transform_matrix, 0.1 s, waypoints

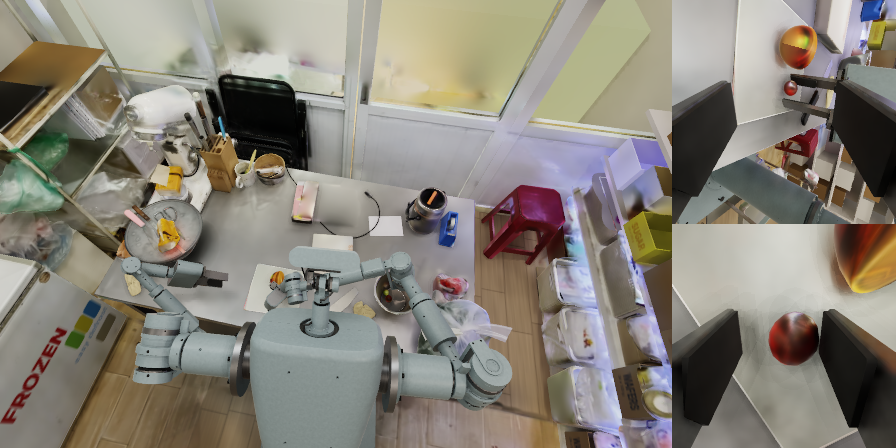R 298 207 26, 5 29 -96, 81 -58 -13, 48. L 319 411 133, 14 -83 -54, 10 -53 84, 60. Camera -134 -43 1371, 51 3 -86, 9 -100 2
right matrix: 0.591 0.805 0.053 0.298 0.763 -0.579 0.288 0.207 0.263 -0.129 -0.956 0.026; gripper: 0.048
left matrix: 0.984 0.104 0.142 0.319 0.176 -0.533 -0.827 0.411 -0.010 0.840 -0.543 0.133; gripper: 0.060

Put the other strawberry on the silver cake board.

right matrix: 0.589 0.806 0.056 0.299 0.762 -0.578 0.292 0.202 0.268 -0.129 -0.955 0.041
left matrix: 0.984 0.101 0.146 0.318 0.177 -0.529 -0.830 0.412 -0.007 0.843 -0.539 0.133
